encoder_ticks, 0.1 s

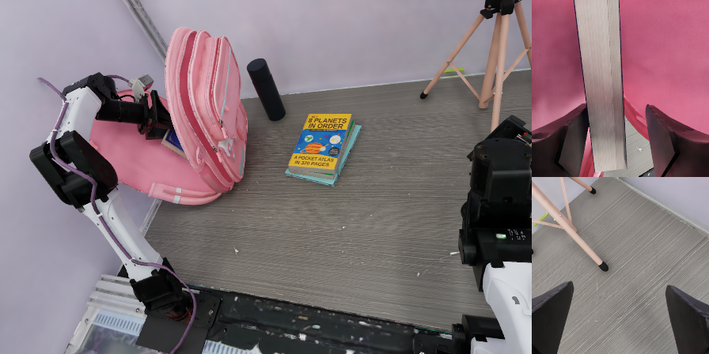R joints 3 43 27 1 36 29, 290 -375 192, 81 -54 -23, -59 -74 -33, 86. L joints 29 119 117 -72 43 13, 419 411 193, 50 -50 -71, 0 -82 57, 49. Camera -114 -197 702, 53 41 -74, 24 -91 -33
2080,2537,2350,2056,2454,2380,86,2373,3398,3379,1229,2535,2195,49

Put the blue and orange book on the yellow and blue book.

2080,2537,2350,2056,2454,2380,86,2304,3305,3282,1316,2364,2159,49
